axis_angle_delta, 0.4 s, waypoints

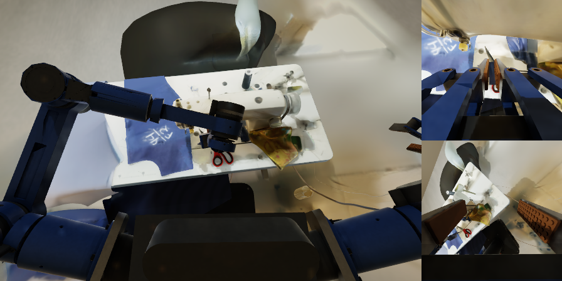R 237 -519 348, 53 9 -85, -55 -73 -41, 75. L 332 16 160, 45 8 -89, 18 -98 0, 8. Camera 19 18 888, 37 -1 -93, -2 -100 0

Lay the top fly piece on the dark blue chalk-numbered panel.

right position: 0.0 0.0 0.0
left position: -1.4 8.4 -2.5; rotation: -0.04 0.75 -0.66 5.0; gripper: 0.0
